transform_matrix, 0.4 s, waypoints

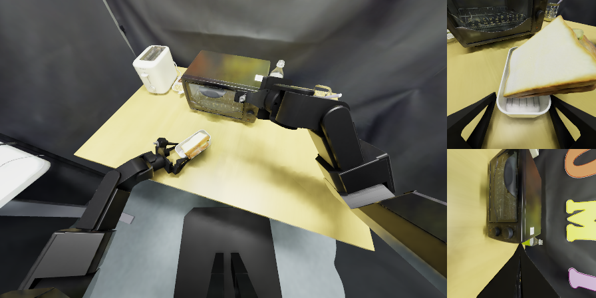R 560 -91 243, 87 19 -46, 48 -14 86, 0. L 472 195 31, 62 -66 -42, -73 -68 -1, 86. Base. Camera 218 22 500, 50 0 -87, 0 -100 0
right matrix: -0.095 0.483 0.870 0.560 0.972 -0.143 0.186 -0.091 0.215 0.864 -0.456 0.243; gripper: 0.000
left matrix: 0.280 -0.733 0.619 0.472 -0.318 -0.680 -0.661 0.195 0.906 -0.012 -0.424 0.031; gripper: 0.086
base: 0.000 0.000 0.000

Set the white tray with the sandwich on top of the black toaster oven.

right matrix: -0.082 0.491 0.867 0.560 0.972 -0.153 0.179 -0.091 0.221 0.858 -0.464 0.243
left matrix: 0.276 -0.735 0.619 0.474 -0.315 -0.677 -0.665 0.192 0.908 -0.011 -0.419 0.030; gripper: 0.058
base: 0.000 0.000 -0.001
